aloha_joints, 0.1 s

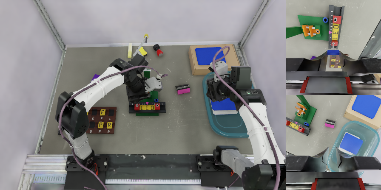R joints 0 59 57 -45 -18 -19, 272 -265 200, 64 31 -71, 43 -90 0, 30. L joints -38 103 92 -66 13 45, 278 71 147, 3 -31 -95, -100 -9 0, 43. Camera -167 8 959, 49 4 -87, 1 -100 -4
[-0.670, 1.793, 1.605, -1.153, 0.219, 0.784, 0.47, -0.007, 1.023, 0.989, -0.786, -0.311, -0.330, 0.32]

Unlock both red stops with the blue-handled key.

[-0.660, 1.775, 1.565, -1.124, 0.241, 0.791, 0.36, -0.007, 1.023, 0.989, -0.786, -0.311, -0.330, 0.33]
